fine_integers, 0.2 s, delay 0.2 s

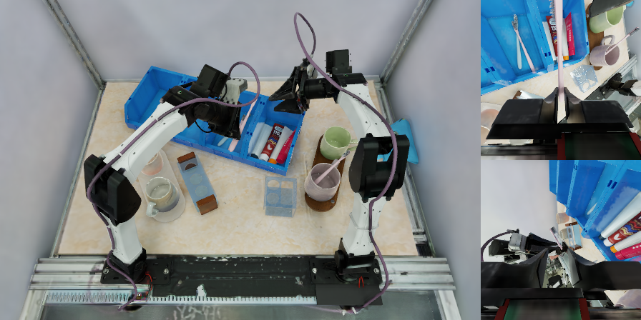R 438 -111 249, 23 90 -37, -4 -37 -93, 45. L 349 7 213, 31 -54 -79, -53 -78 32, 12. Camera -159 -26 964, 49 2 -87, 0 -100 -3
43812,-11089,24850,-19449,1898,-2058,4493,34884,671,21277,25143,-6378,6258,1161

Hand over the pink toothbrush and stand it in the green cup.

44682,-7347,24054,-19490,1911,-2044,4488,34888,675,21276,25146,-6377,6260,0
